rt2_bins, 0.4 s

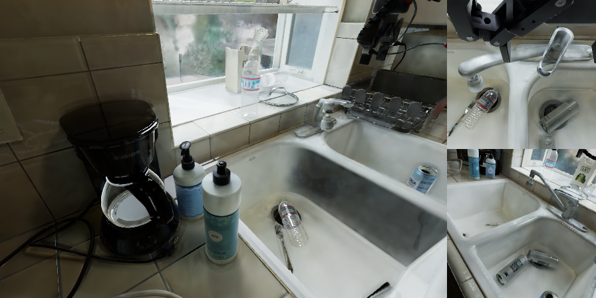R 565 -84 283, 0 0 -100, 4 -100 0, 88. Camera 274 605 399, 70 -48 -54, -56 -83 1

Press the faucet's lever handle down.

0 127 128 128 128 129 128 1
